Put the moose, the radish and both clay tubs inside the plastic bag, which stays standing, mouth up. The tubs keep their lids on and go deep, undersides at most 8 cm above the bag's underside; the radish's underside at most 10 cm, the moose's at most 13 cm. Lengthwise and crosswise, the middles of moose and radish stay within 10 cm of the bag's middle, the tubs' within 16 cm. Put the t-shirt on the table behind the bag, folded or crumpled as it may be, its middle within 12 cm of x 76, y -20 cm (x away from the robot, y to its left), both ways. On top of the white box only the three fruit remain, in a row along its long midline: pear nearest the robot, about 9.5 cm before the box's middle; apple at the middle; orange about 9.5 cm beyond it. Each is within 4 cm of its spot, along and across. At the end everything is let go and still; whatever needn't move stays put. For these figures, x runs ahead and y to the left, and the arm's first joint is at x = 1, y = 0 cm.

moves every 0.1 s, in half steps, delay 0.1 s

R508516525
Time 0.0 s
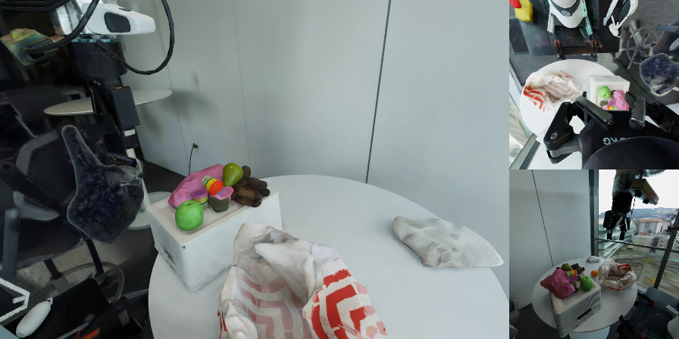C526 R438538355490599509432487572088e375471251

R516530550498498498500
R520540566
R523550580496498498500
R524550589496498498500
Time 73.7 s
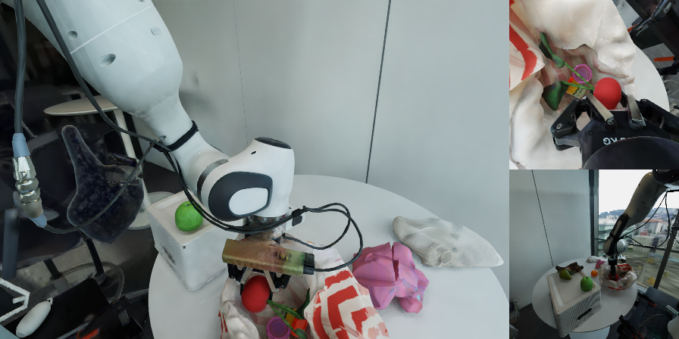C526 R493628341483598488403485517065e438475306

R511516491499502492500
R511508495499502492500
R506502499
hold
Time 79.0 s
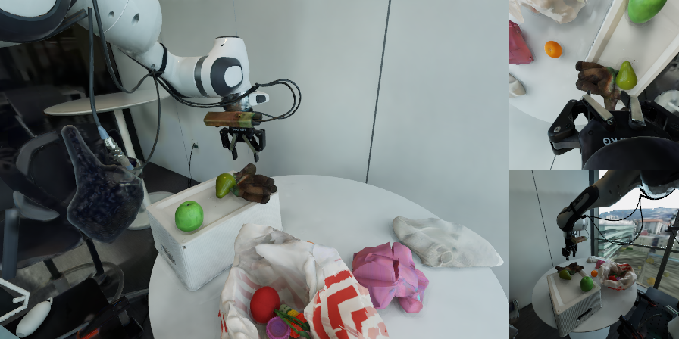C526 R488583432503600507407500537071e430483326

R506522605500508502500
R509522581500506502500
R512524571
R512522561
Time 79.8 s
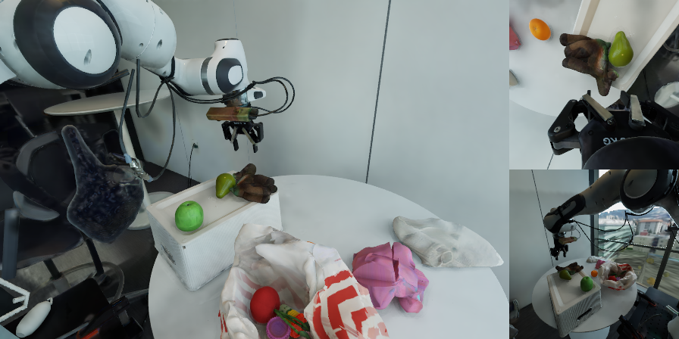C526 R488583452505599510408500540071e433496338

R507522533498504502500
R507522529
R508522527
R508520525
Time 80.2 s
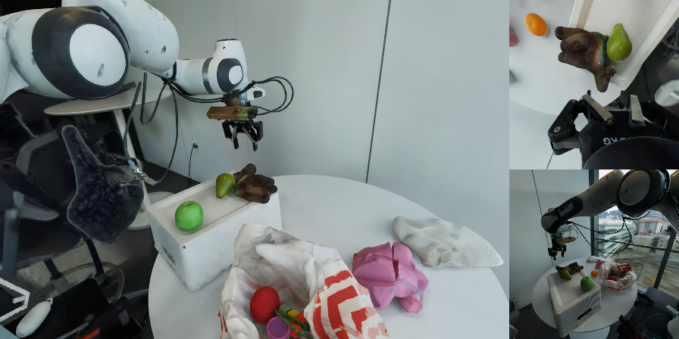C526 R488583456505599511409500541071e433499341

R508520519
R507522513
R507522509
R508522505
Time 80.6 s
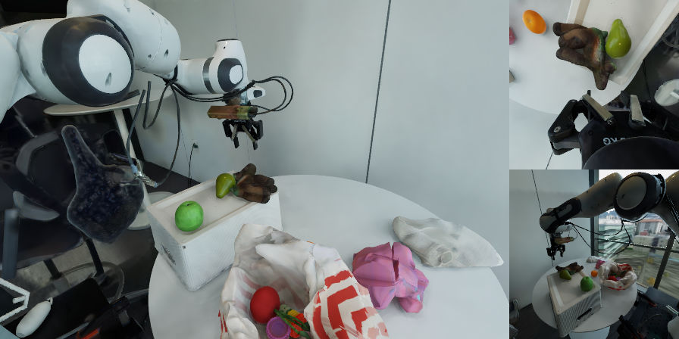C526 R488583458505599511409500541071e434502342

R506522505
R506522503
R507518507
R507508507
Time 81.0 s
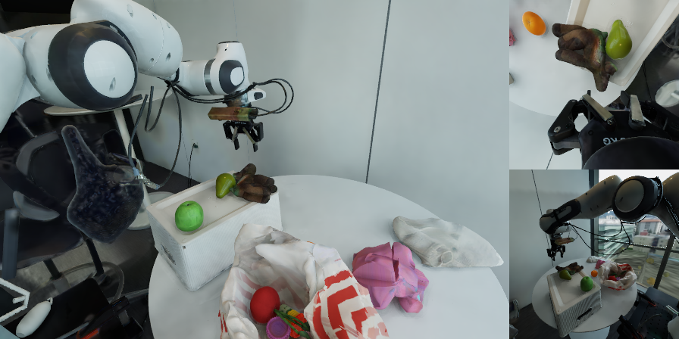C526 R488585458504599509409500541071e434503343

R505500507
R502494504
R500492502
R498494498
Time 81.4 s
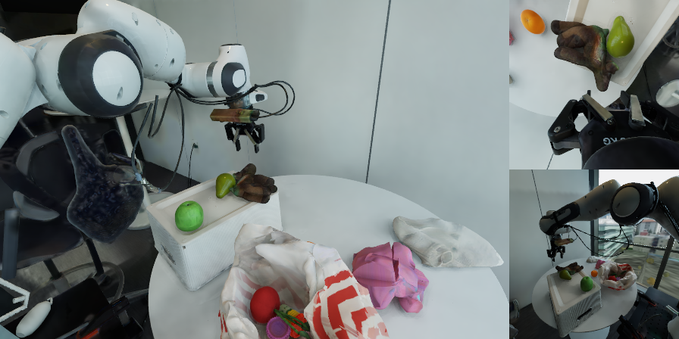C526 R489586459504599509409500541071e435506344

hold
R498500496
R498500496
R498500496
R498500496
R498500496
R498500496
R498500496
R498500496
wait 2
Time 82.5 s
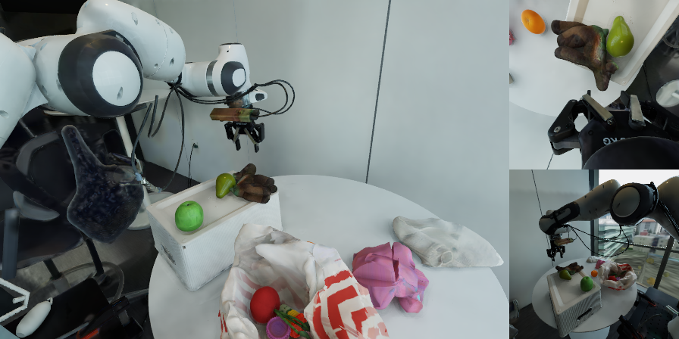C526 R489586459504599509409500542071e434506344

hold
hold
hold
hold
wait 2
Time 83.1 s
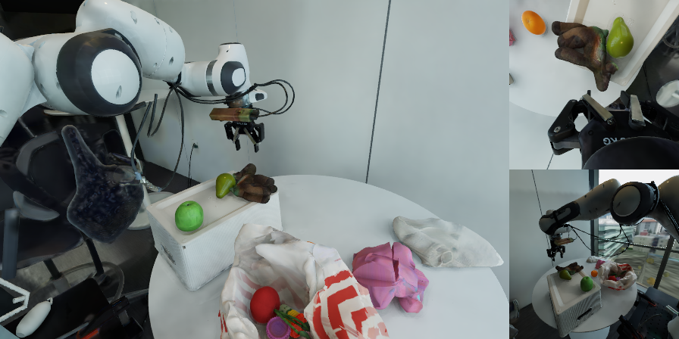C526 R489586459504600509409500542071e434506344

hold
hold
hold
R502532502
R502562502
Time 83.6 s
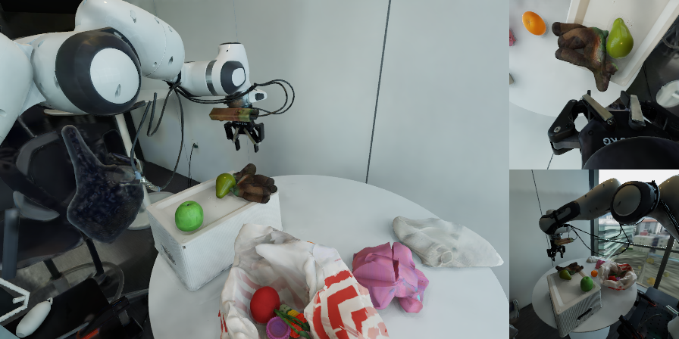C526 R489586458504600509409500541071e434505344

R504574504
R505588509
R507596513
R507574515
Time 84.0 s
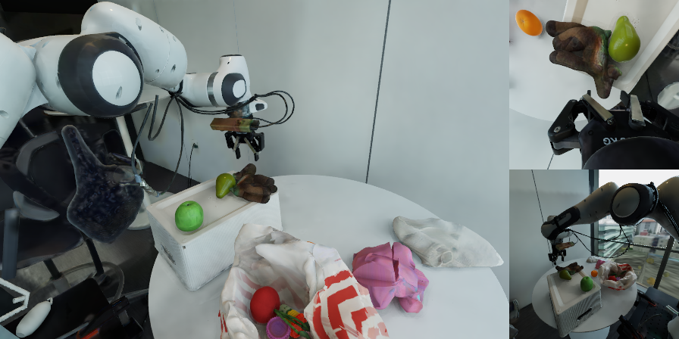C526 R488595457504600508409500541071e435506344

R507564515
R507554515
R507554515
R507556515
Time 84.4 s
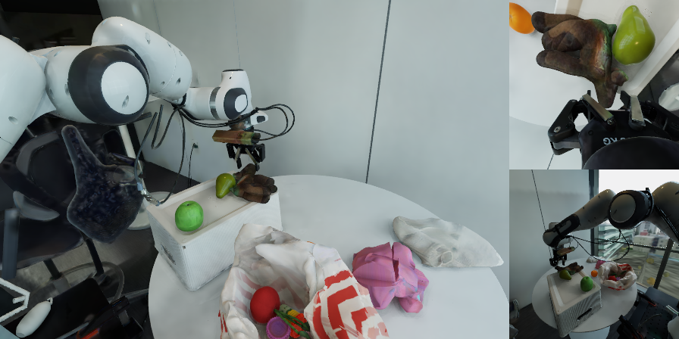C526 R488604457503600508409500541071e435510346

R507544515504500498460
R507532515504500498460
R507518515504500498460
R507510515502500498460
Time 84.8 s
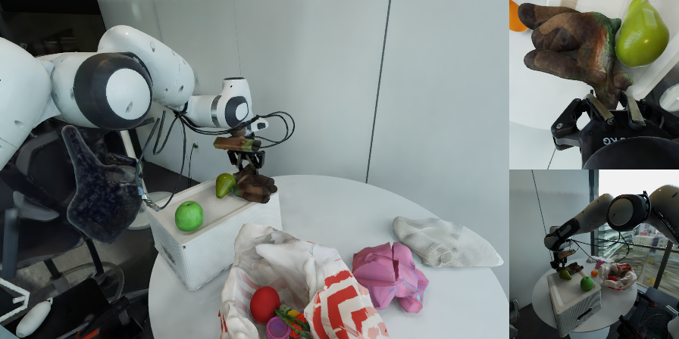C526 R488609457503600508409500541055e436511346

R507510513502500498460
R507510513502500498460
R507510513502500498460
R507510513502500498460
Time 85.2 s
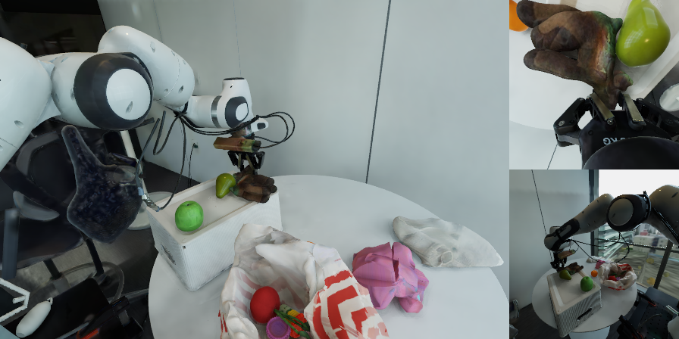C526 R488609457504600508409500541049e436512346

R507508513
R505508511
R503506508
R501506506
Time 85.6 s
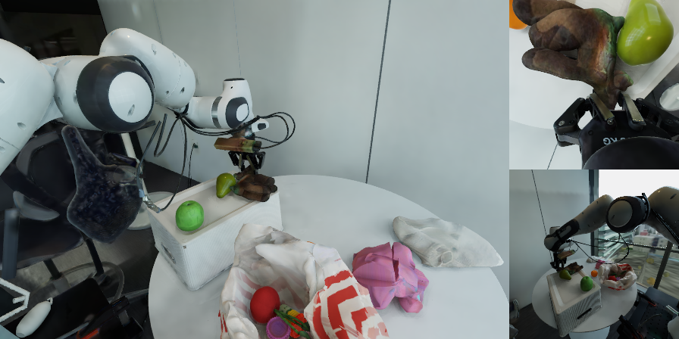C526 R489610458504600509409500541048e436513347

R500470504
R500434502
R498400500
R495374493
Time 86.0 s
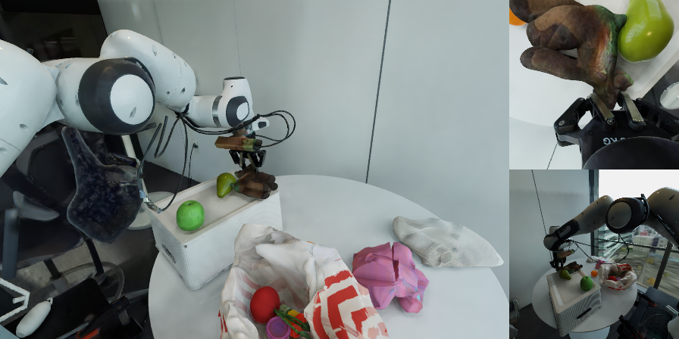C526 R490609460505599510409500542048e436513347

R488394483496500504490
R482422476493500505490
R480454472491500505490
R478474472491500505490
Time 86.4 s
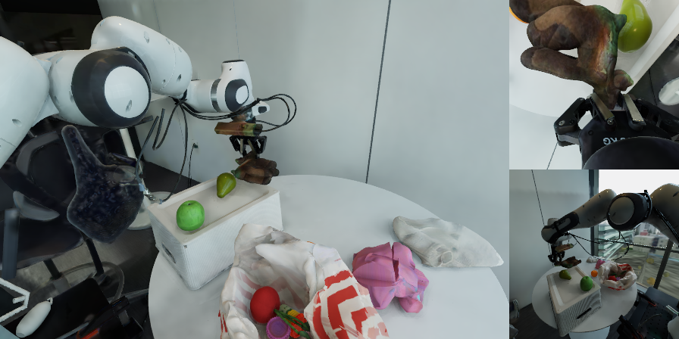C526 R492596462507599513409501542048e436511346

R480478474491500505490
R480478474493500505490
R482478478493500505490
R486480483
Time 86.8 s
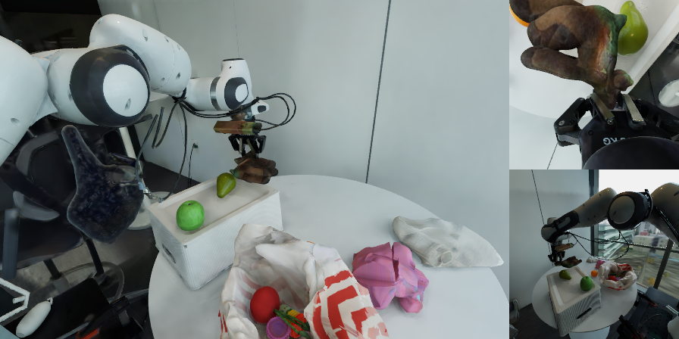C526 R491596461506599511409501542047e435510346

R489486487
R493496491
R496504496
R498506498
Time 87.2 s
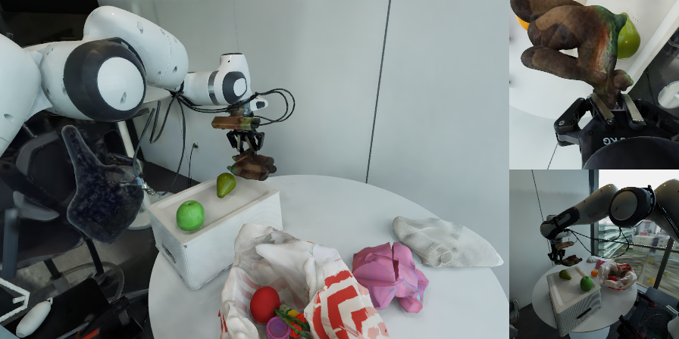C526 R489593459505600509409501542047e435508345

R500504502
hold
R502500504
R504500504
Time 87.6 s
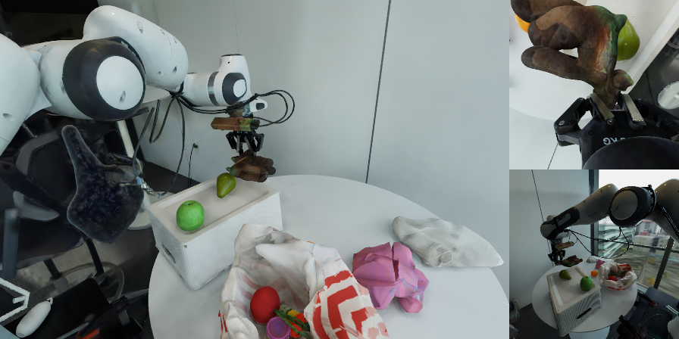C526 R489593458504600508409500542047e435508345

R504500504
R504500504
R502500504
R502500504
R502500504
R502500504
R502500504
hold
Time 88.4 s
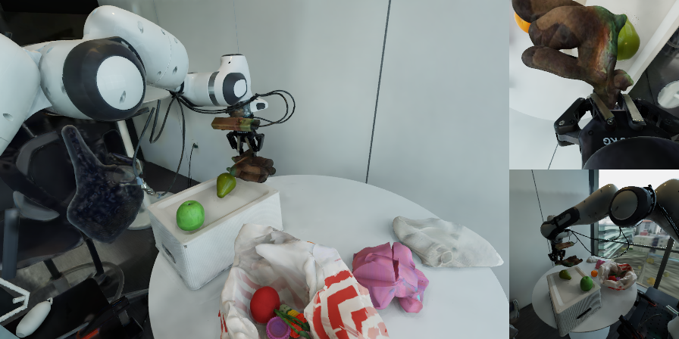C526 R489593458504600509409500542047e435507345

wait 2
R496488474500492502490
R493474447499486506490
R489466427497482508490
R484454408497480510490
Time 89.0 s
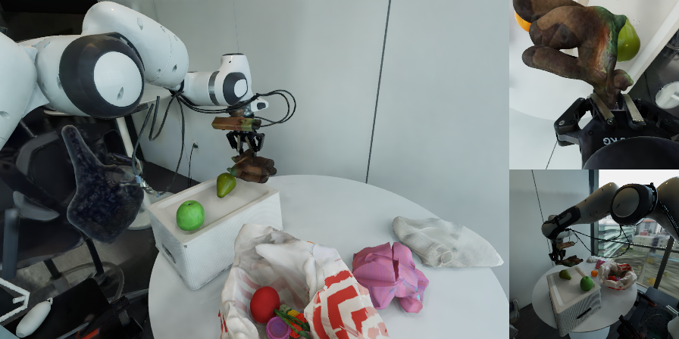C526 R489593458503600509408499540047e435506344

R479452398497478510490
R475454397497478510490
R474460393497478510490
R474464391497478512490
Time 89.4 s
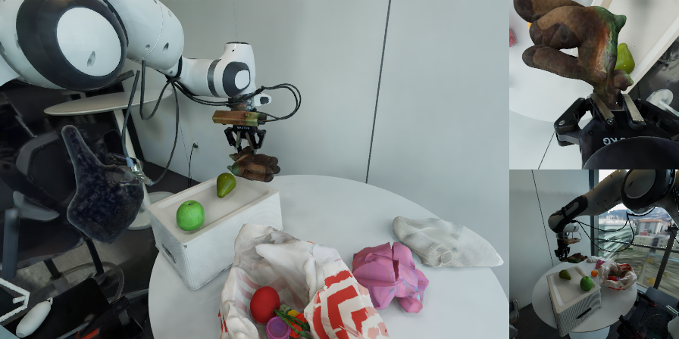C526 R488586447497600509405494532047e436495336

R473468395497478510490
R476472391497476510490
R474474389497476512490
R474476391497478512490
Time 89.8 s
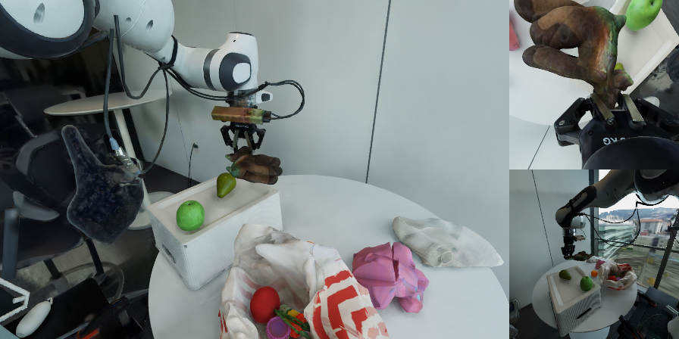C526 R486581432490599508403489521047e434485326

R472480387497478512490
R470482385497476512490
R470484389497478512490
R470486387499478512490
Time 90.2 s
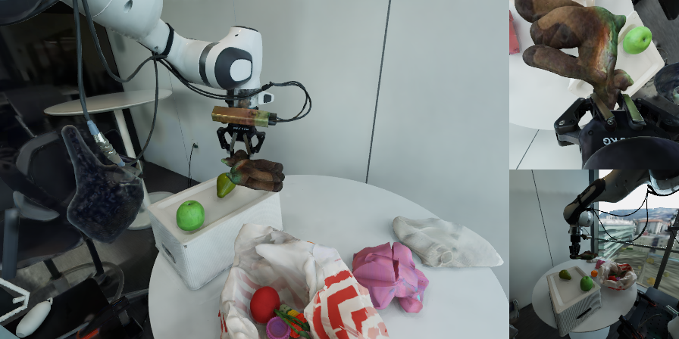C526 R484579418484599506402484511047e432478318

R472488387499478512490
R472490391499478512490
R472492391499478512490
R472492391501478514490
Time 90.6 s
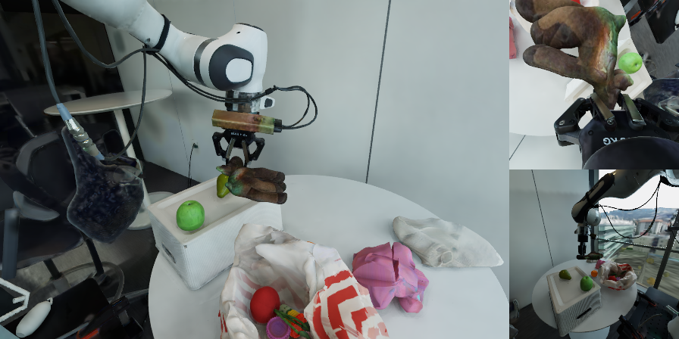C526 R482579404479598505402479501047e428473310

R473490395501478512490
R476490393503478512490
R476488393503478512490
R475488395503480512490
